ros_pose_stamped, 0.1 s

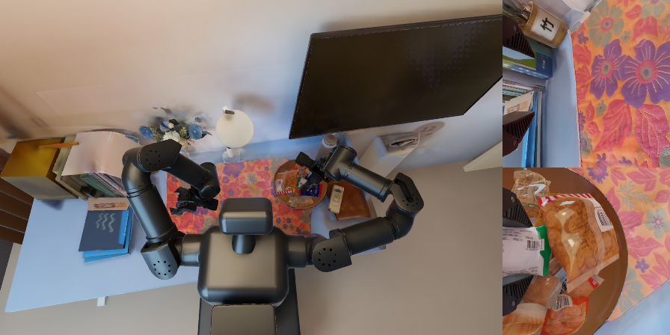R 385 -285 105, 10 21 -97, 86 -51 -2, 58. L 269 327 178, 31 63 -71, -95 22 -23, 67. Camera -154 -27 1282, 47 1 -88, 0 -100 -1
right_pose: {position: {x: 0.3850, y: -0.2849, z: 0.1047}, orientation: {x: -0.863, y: -0.491, z: -0.096, w: 0.067}}
right_gripper: {position: 0.0578}
left_pose: {position: {x: 0.2692, y: 0.3271, z: 0.1776}, orientation: {x: -0.609, y: 0.697, z: 0.144, w: 0.350}}
left_gripper: {position: 0.0674}

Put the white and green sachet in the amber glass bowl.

right_pose: {position: {x: 0.3839, y: -0.2849, z: 0.0951}, orientation: {x: -0.863, y: -0.491, z: -0.095, w: 0.068}}
right_gripper: {position: 0.0713}
left_pose: {position: {x: 0.2691, y: 0.3272, z: 0.1775}, orientation: {x: -0.609, y: 0.697, z: 0.144, w: 0.350}}
left_gripper: {position: 0.0686}
